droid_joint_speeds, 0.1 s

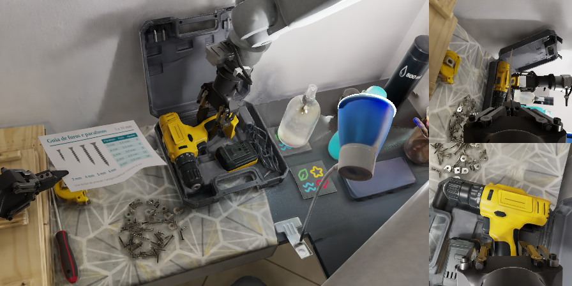R joints 40 56 -124 78 64 -5 -35, 507 -214 55, 1 27 -96, 100 -6 -1, 43. L joints -30 -53 119 -62 -137 37 60, 514 118 192, 4 -93 -37, -2 -37 93, 1. Camera 84 256 901, 37 -45 -81, -65 -75 11

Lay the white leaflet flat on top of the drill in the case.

[-0.07, 0.02, 0.01, -0.06, 0.00, 0.02, 0.01, 1.00, 0.00, 0.00, 0.00, 0.00, 0.00, 0.00, 0.00, 1.00]
